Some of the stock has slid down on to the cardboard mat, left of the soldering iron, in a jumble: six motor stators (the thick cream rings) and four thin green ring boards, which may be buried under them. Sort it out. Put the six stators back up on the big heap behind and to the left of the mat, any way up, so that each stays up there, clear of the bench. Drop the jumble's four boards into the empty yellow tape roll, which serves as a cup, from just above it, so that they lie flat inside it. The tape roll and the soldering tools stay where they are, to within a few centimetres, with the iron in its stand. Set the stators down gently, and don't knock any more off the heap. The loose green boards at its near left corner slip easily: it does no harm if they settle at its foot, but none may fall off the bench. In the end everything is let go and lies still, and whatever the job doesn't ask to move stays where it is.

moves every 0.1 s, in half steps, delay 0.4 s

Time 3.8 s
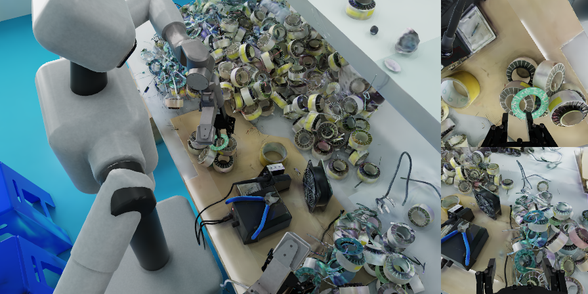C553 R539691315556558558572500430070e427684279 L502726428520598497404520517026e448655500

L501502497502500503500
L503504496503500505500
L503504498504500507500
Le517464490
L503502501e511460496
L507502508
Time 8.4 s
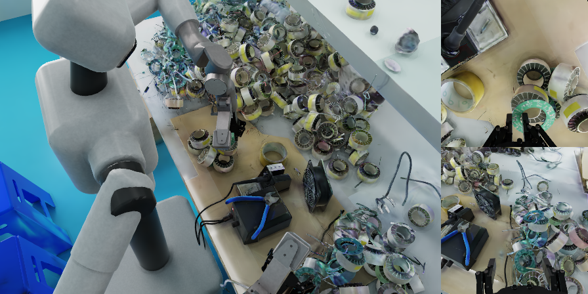C553 R539691315556558558572500430070e427684279 L512729428513599499401513510014e458643492

L594528496498468508500e549512406
L570530502501478506500
L552530503500484504500
L529530498499492503500
L513530499499494503500
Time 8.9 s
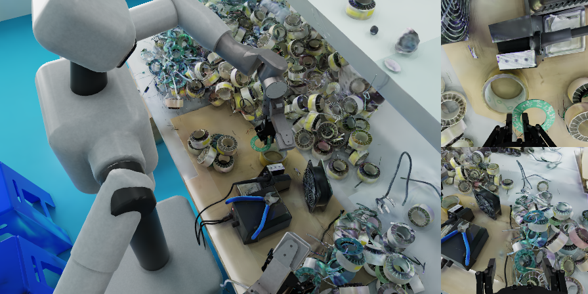C553 R539691315556558558572500430070e427684279 L539733427503600498403502476014e472647474

L504518500
L502506499
hold
hold
hold
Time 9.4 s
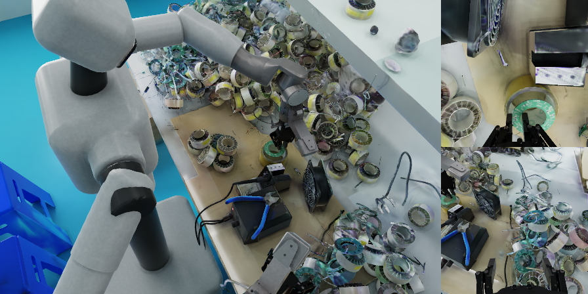C553 R539691315556558558572500430070e427684279 L549740427500600498406499466014e477651462

L497498499
L497498502
L499498503500500500517
L502496503499500498517
L501496502499500498513
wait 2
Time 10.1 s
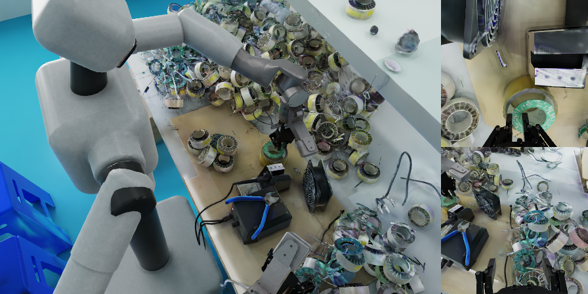C553 R539691315556558558572500430070e427684279 L548740427499600498406499466016e477652462

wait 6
L491486500501502502500
L482472501501504502500
L458466503501512502500
L437466503500518504500
L411466504499526507500
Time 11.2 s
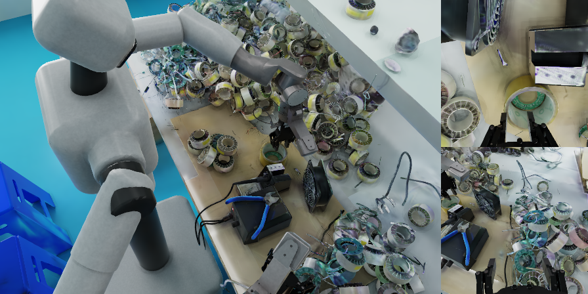C553 R539691315556558558572500430070e427684279 L548739427500600498406499466030e477651463

L395466506500532509500
L396474507500532509500e465442552
L405480507499528507500e467442539
L427488513502520503500
L440494511502514503500
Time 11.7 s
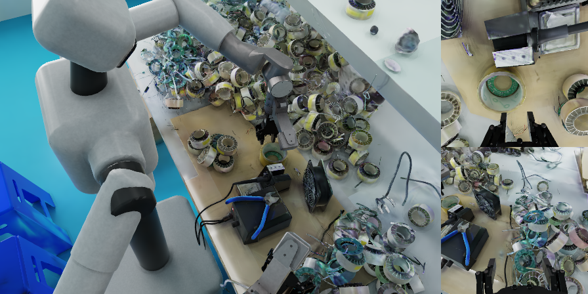C553 R539691315556558558572500430070e427684279 L533731428496600498402495480030e472643474

L457506505501508502500
L472516504501504502500
L486514503e500488496
L492508502e502484492
L500502504
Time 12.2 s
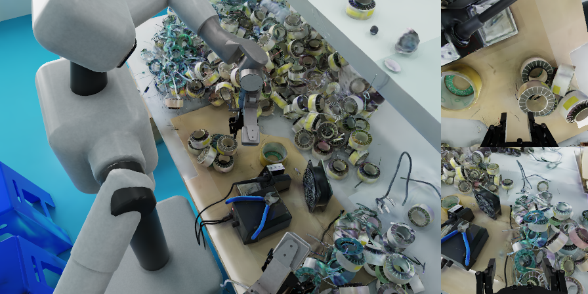C553 R539691315556558558572500430070e427684279 L514727429491600499400491499030e465634483

hold
hold
hold
hold
hold
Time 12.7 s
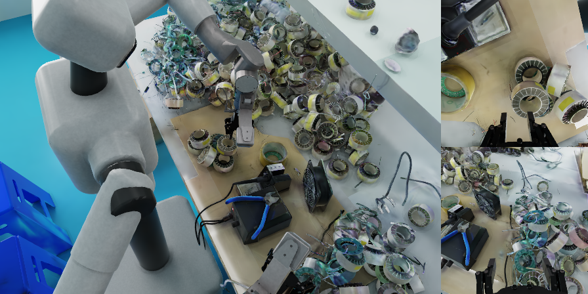C553 R539691315556558558572500430070e427684279 L512729429490600499400490499030e465632483

hold
L500508500
L500516500
L498520501498502501500
L498514501
L499514503e503494494
L499518503e504494491
L500518504
L498518501
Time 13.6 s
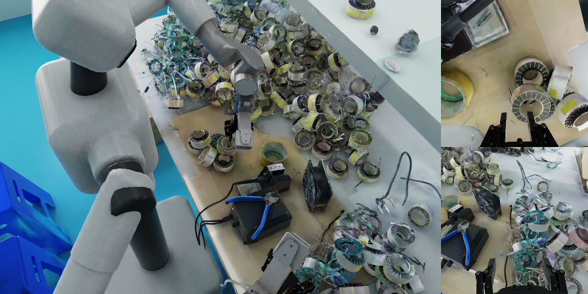C553 R539691315556558558572500430070e427684279 L511732429490599499401490501030e465633483

L497520499
L498516501
L498516501
L498518501
L496520500
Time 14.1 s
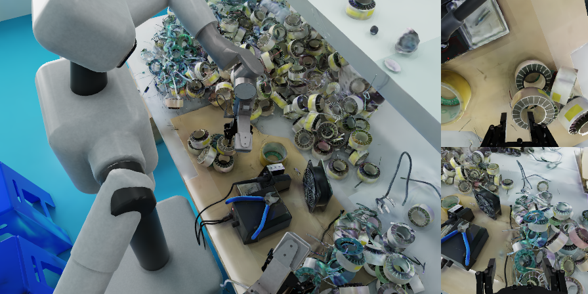C553 R539691315556558558572500430070e427684279 L511736429490600499400490501030e466634482

L497516499
L498510501501498502469
L501504502501498502469
L500502500500500500481
L498502501500500500483
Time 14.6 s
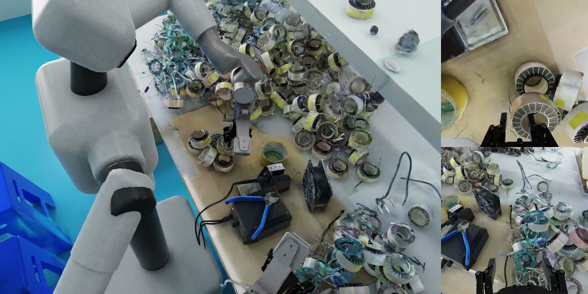C553 R539691315556558558572500430070e427684279 L510740429490599499401490501030e466636482

L497500499500500500483
L497500499500500500483
L498500501
hold
hold
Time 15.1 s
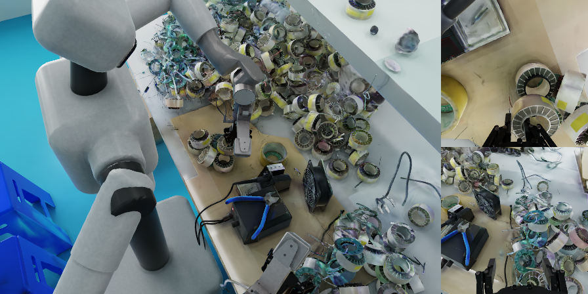C553 R539691315556558558572500430070e427684279 L511741429490599499401490500017e467636482

hold
L500482500
L500464500
L509448509
L513442516503500496490
L518432540503502494490
L521424562504502491490
L527418593508502486490
L526416604510504485490
L528420615512504484490
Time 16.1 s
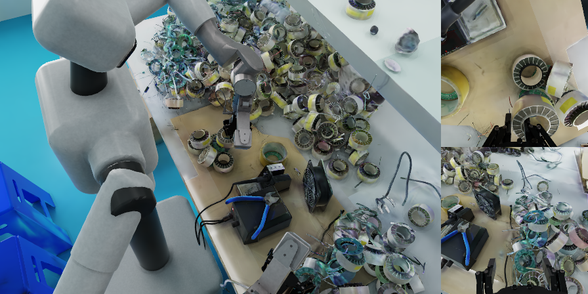C553 R539691315556558558572500430070e427684279 L510731432489599500401489501017e464630484

L528424620512502484490e437442522
L526430621514502483490e437450519
L529430626514504481490
L527436627513504482490
L528440629513504482490
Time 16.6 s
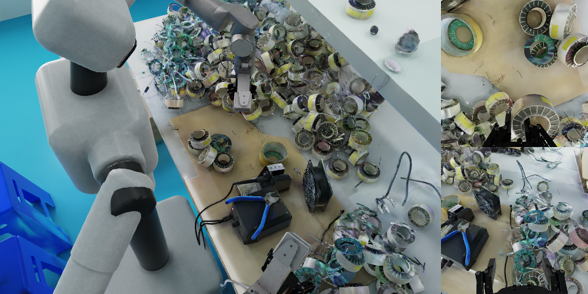C553 R539691315556558558572500430070e427684279 L515713455500600508400499505017e450618491

L529446630514504481490
L528450633514502481490
L527458634513502482490
L528464636513502482490
L527478638512502484490e472542532
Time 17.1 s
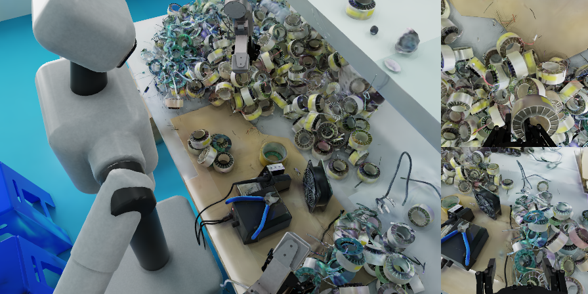C553 R539691315556558558572500430070e427684279 L522698486515597519402513512017e436612497

L527488638512502484490e479552532
L524520626507502484490
L523542620508502486490
L512564592506500490490
L507576565505500493490e501558518
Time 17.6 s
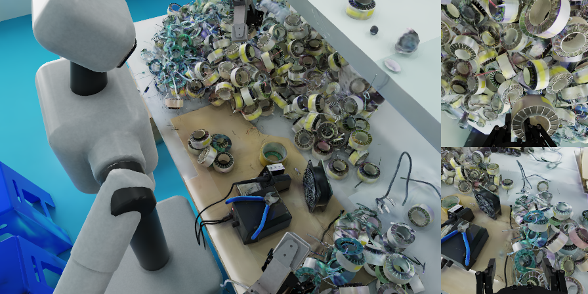C553 R539691315556558558572500430070e427684279 L528691520530590530405525520017e427616503

L502568533e500554516
L503556514500500496490
L506538506
L502530503
L501516502
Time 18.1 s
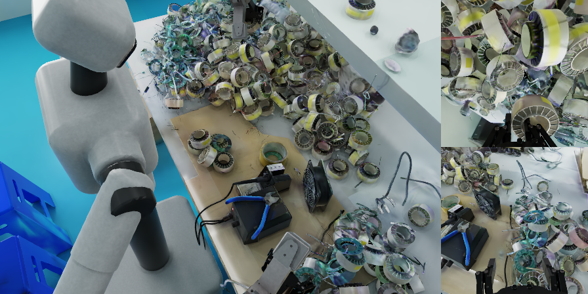C553 R539691315556558558572500430070e427684279 L533704543539585535408532524017e427628508

L502504503
L504494503
L504494503
L504494503
L504494503
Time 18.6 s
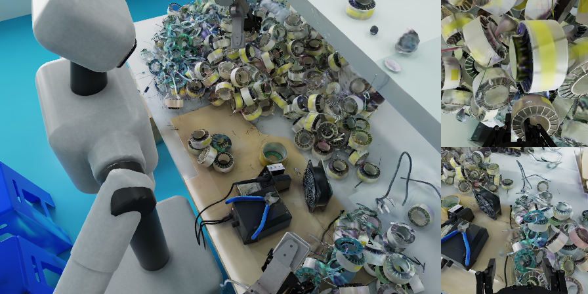C553 R539691315556558558572500430070e427684279 L533713544540585535409533524017e427633509

L504494503
L504494503
L503496501
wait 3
L502502499
L502504499
L500506500
L498508501
L498510501
L498510501
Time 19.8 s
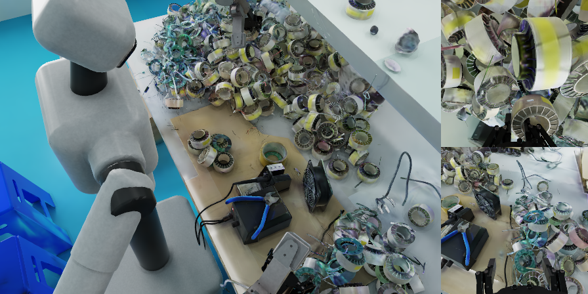C553 R539691315556558558572500430070e427684279 L533712544541584535409534524017e428633509

L498510501
L498510501
L497512502
L497512502
L497512502
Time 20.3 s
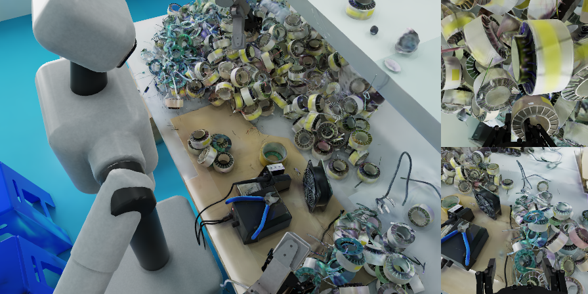C553 R539691315556558558572500430070e427684279 L533713544541584535409534524017e428633509

L497512502
L497512502
L497512502
L497514502e497512504
L495514503e497514504
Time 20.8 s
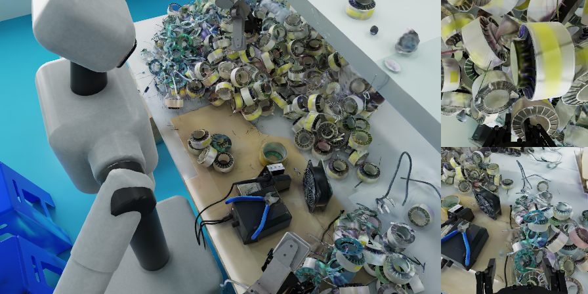C553 R539691315556558558572500430070e427684279 L534715544541584535409534524017e428634509

L494514501
L492514502
L500500500500500500490
L500500500
hold
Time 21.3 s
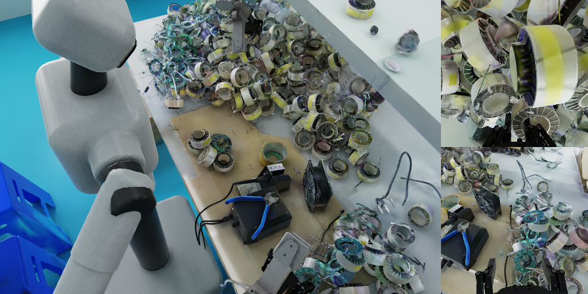C553 R539691315556558558572500430070e427684279 L534716544542584535410535525017e428635509

hold
L498502501500500500515
L498502501500500500515
L498502501500500500513
hold
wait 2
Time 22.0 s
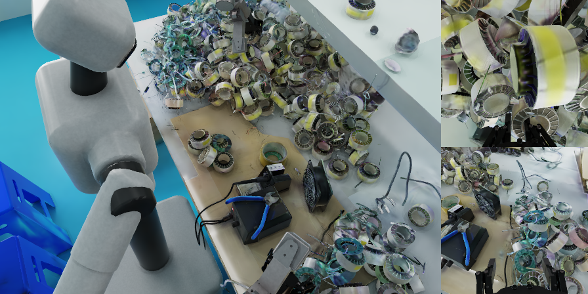C553 R539691315556558558572500430070e427684279 L534716544542584536410535525023e428636509

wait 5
L493486492
L486472487
L484458484
L484452484498500501500
L481450465497500502500
L476448449494500501500
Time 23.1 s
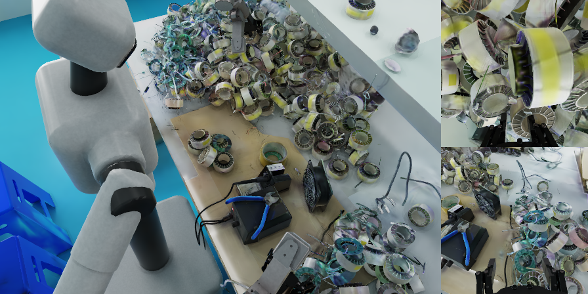C553 R539691315556558558572500430070e427684279 L533715543542584535409535525030e427635509

L465462417490502503500
L457470398489502504500
L454486381488504507500e464508506
L453494379486504508500e473512506
L453508375483504510500
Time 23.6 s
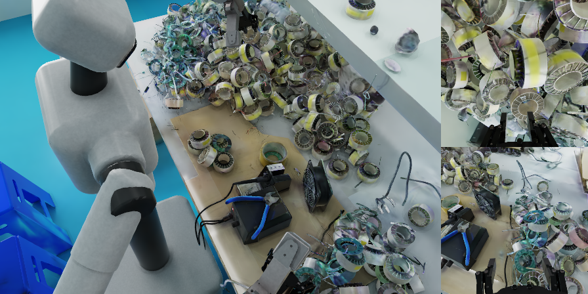C553 R539691315556558558572500430070e427684279 L526705534539586533408533523030e420632510

L450514377483504510500
L452516380483504510500
L452520380483504510500
L454524381484502511500
L451528379482504512500
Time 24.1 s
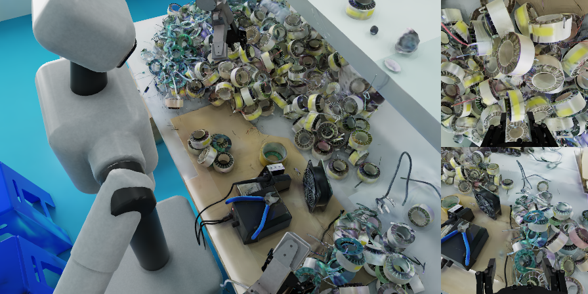C553 R539691315556558558572500430070e427684279 L514705505532592520406528520030e413632511

L453532379484504511500
L453534382485504511500
L452538380485506511500
L453540382485504511500
L457542394487504510500
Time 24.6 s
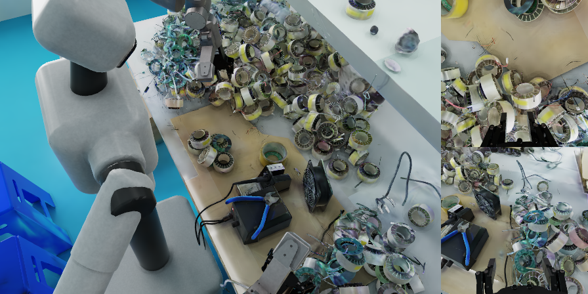C553 R539691315556558558572500430070e427684279 L502711475523597505404522517030e415633511

L463540404490504508500
L470536425494504506500
L476530440495504503500
L486528462
L491528475497502504500
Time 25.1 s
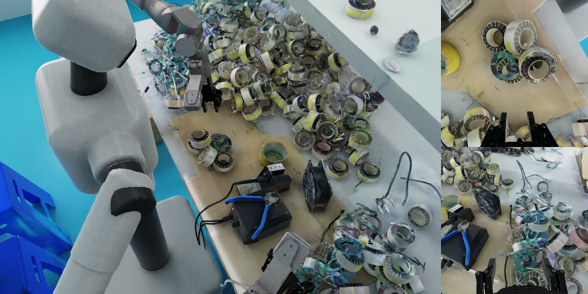C553 R539691315556558558572500430070e427684279 L491721448516598492403517515030e425635510

L496518489
L498508497
hold
hold
hold
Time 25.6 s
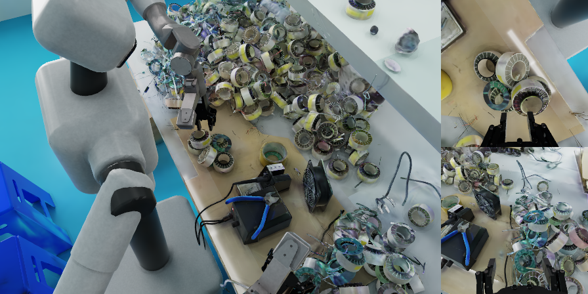C553 R539691315556558558572500430070e427684279 L487728437513598489403515517030e432639508

L502510499
L504518500
L503516501
L502516499
L501518497
L501522497
L502518499
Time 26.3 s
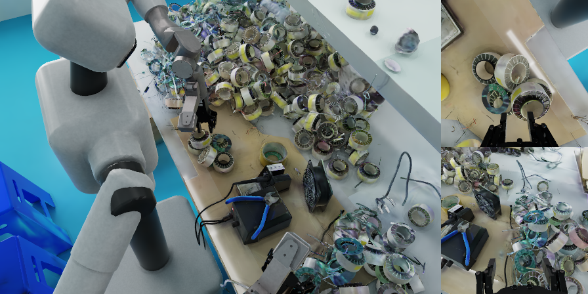C553 R539691315556558558572500430070e427684279 L487730436513599488402515516031e434640508

L502516499
L502518499
L502520499
L502518499
L500510500501500502469
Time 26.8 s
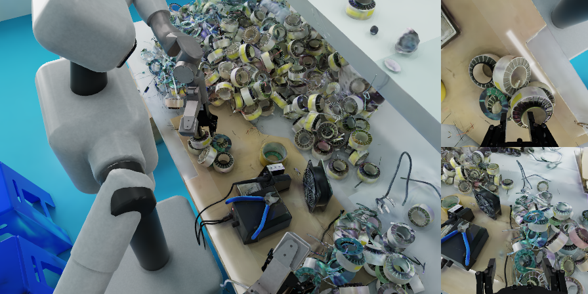C553 R539691315556558558572500430070e427684279 L488734436513598488402515517031e435642507

L500504500501500502469
L500500500500500500481
L500500500500500500484
L500500500500500500484
L500500500500500500484
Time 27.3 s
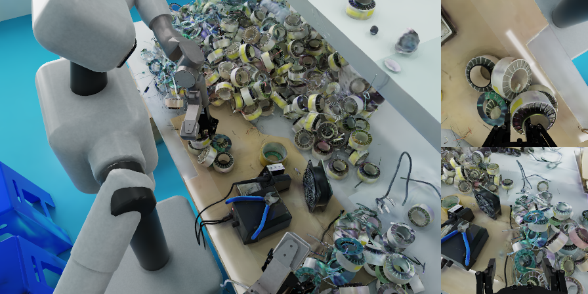C553 R539691315556558558572500430070e427684279 L488738435512599489402514517018e437644507

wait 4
L498482501
L498464501
L507448508503500496490
L513442516504500495490
L524434539505500493490
L537428557507498492490
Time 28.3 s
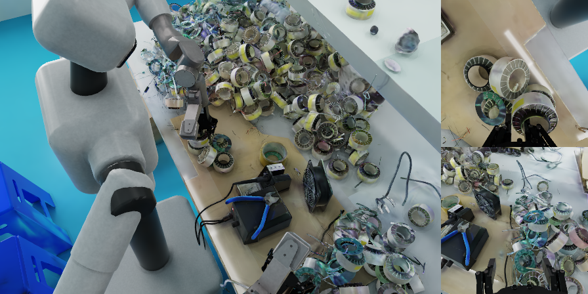C553 R539691315556558558572500430070e427684279 L487736436511599489402513517017e436643507

L550422582509496488490
L562418596513498486490
L566422605515496485490
L565428608515496485490
L562436612516496484490
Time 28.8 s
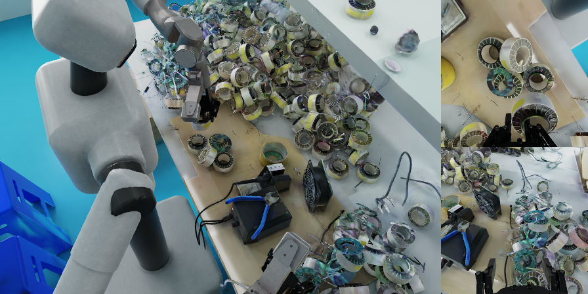C553 R539691315556558558572500430070e427684279 L491722444514599493403515517017e430635509

L563438614516496484490
L562444615517496486490
L565448617517494486490
L563454616517496486490
L563458618517496486490e500482496
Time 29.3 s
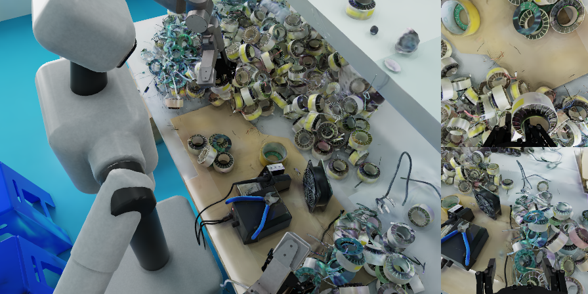C553 R539691315556558558572500430070e427684279 L506704470526596506405524519017e420629510

L564466620516496484490e506484494
L566472623517496486490
L563490621515496489490
L563504618515496489490
L550530598511496491490
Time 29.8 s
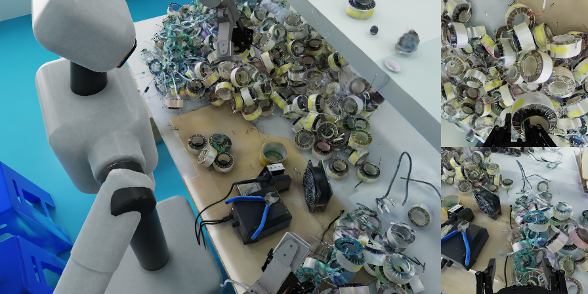C553 R539691315556558558572500430070e427684279 L522693499537590521408533522017e419627509

L538548577508498493490
L521556546
L510554526503498498490
L506544510e507528505
L500536504e503526505
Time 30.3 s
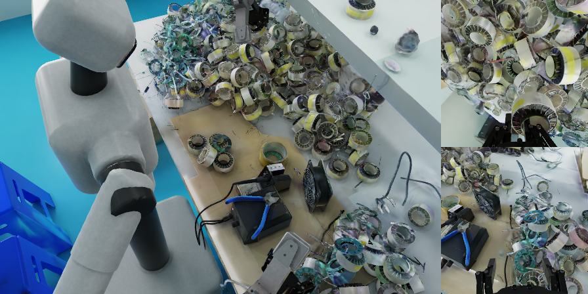C553 R539691315556558558572500430070e427684279 L537694526546583533412540524017e424628508

L501516502
L502502503
L504496503
L504496503
L504496503
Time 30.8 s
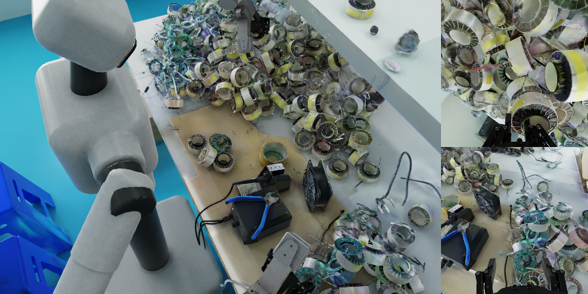C553 R539691315556558558572500430070e427684279 L539705531546582534412540525017e427633509

L501496502
hold
hold
hold
hold
L502502499
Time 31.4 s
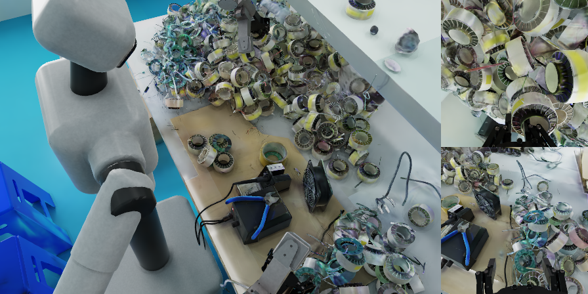C553 R539691315556558558572500430070e427684279 L539705531547581535412540524017e427634509

L500504500
L500504500
L500508500
L500510500
L498510501
L498510501
L498510501
L498512501
L498512501
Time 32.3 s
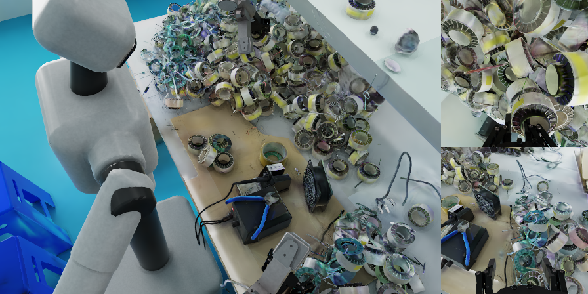C553 R539691315556558558572500430070e427684279 L540706531547581534412541525017e427634509

L498512501
L498510501
L498510501
L500500500
hold
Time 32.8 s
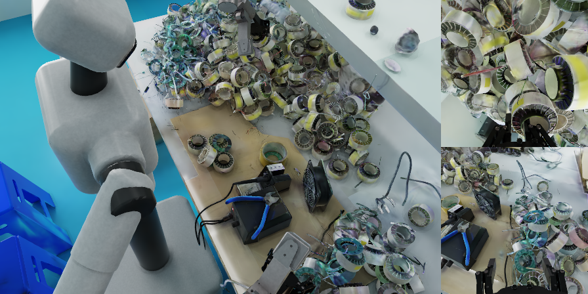C553 R539691315556558558572500430070e427684279 L540708531547581534412541525017e428635509

hold
hold
L500502500500500500515
L500502500500500500515
L500502500500500500512
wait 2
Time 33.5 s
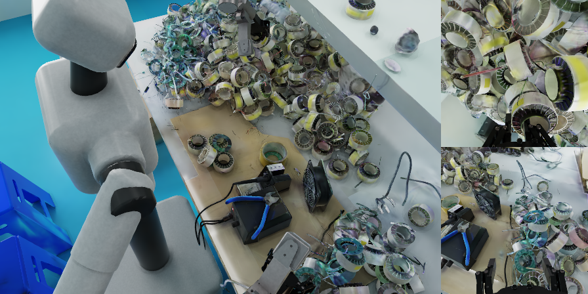C553 R539691315556558558572500430070e427684279 L540708531547581535412541525017e428635509

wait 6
L490486494
L483472489
L479458482500502500500
L478456478500506500500
L468464456500514504500
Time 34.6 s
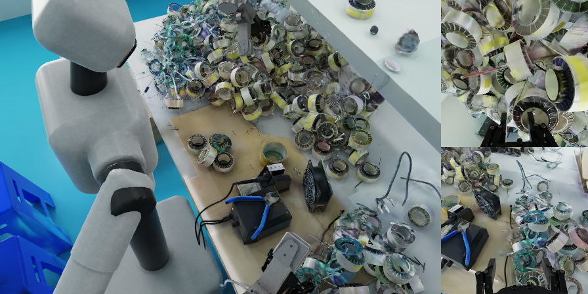C553 R539691315556558558572500430070e427684279 L539708531547581535412541524030e427634509

L456474438500518509500
L441490411501530513500
L431504397501538518500e449512508
L424520389501546522500e456516508
L428526387501550522500
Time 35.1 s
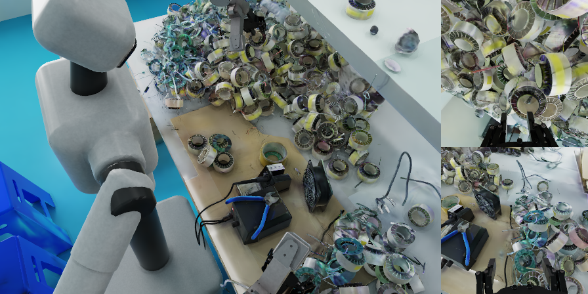C553 R539691315556558558572500430070e427684279 L533700524547582532412538530030e420632510

L427534390502552524500
L428536391501554527500
L426542392502554529500
L429544393502556529500
L428550391501556527500
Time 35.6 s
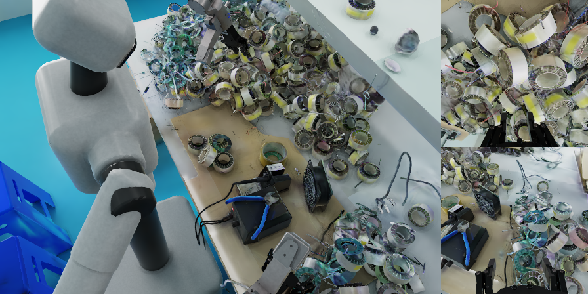C553 R539691315556558558572500430070e427684279 L515704498540590517424522561030e412633511

L428554396501554527500
L428560396501552527500
L429564398503550526500
L434566406503542521500
L442564416501536518500
